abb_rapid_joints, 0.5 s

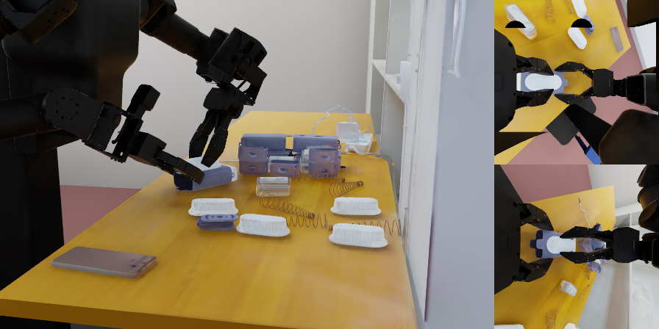R joints 43 -27 34 -148 17 37 18, 202 42 29, 47 69 -55, 83 -56 0, 76. L joints -48 61 -67 -138 8 35 -71, 220 66 63, -27 -43 -86, -84 55 -1, 38. Camera 619 -1164 341, -22 95 -22, 97 23 0
T_ROB_R: MoveAbsJ [42.8,-26.7,33.8,-148.5,16.7,37.0,18.1], vmax, fine, tool0;
T_ROB_R: g_MoveTo 75.8;
T_ROB_L: MoveAbsJ [-47.7,61.4,-67.4,-138.3,8.1,34.9,-70.6], vmax, fine, tool0;
T_ROB_L: g_MoveTo 38.0;

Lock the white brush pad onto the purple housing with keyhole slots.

T_ROB_R: MoveAbsJ [43.1,-26.9,33.5,-148.1,16.6,36.2,17.9], vmax, fine, tool0;
T_ROB_R: g_MoveTo 89.2;
T_ROB_L: MoveAbsJ [-47.7,61.3,-67.4,-138.3,8.1,35.3,-70.8], vmax, fine, tool0;
T_ROB_L: g_MoveTo 59.5;
